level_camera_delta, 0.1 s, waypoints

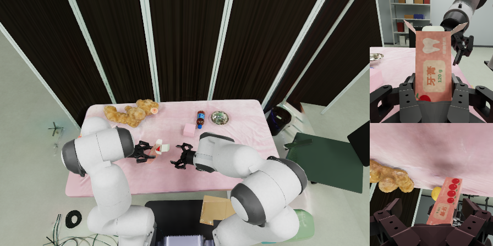R -34 1025 488, -80 47 38, -32 21 -92, 85. L -158 1024 497, 99 15 1, 1 -3 -100, 44. Camera 1197, 2 82 57, 100 -2 0

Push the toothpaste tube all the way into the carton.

R500500500499499500501 L497540509502498533460
